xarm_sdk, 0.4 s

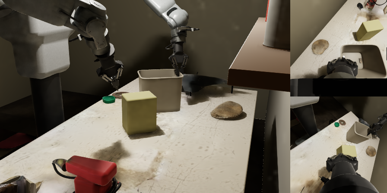R 397 -82 188, -3 50 -86, 73 60 33, 0. L 527 303 142, 19 -33 -93, -86 -51 0, 10. Camera 872 -959 505, -36 87 -33, 92 38 0
right.set_servo_cartesian([396.6, -81.5, 188.0, 159.4, -22.6, 137.8])
right.set_gripper_position(0)
left.set_servo_cartesian([527.0, 302.5, 141.5, -180.0, -22.1, -59.6])
left.set_gripper_position(94)

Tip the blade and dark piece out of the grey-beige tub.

right.set_servo_cartesian([396.6, -81.6, 188.1, 159.4, -22.6, 137.8])
left.set_servo_cartesian([526.6, 303.3, 184.0, -180.1, -22.1, -59.6])
left.set_gripper_position(0)
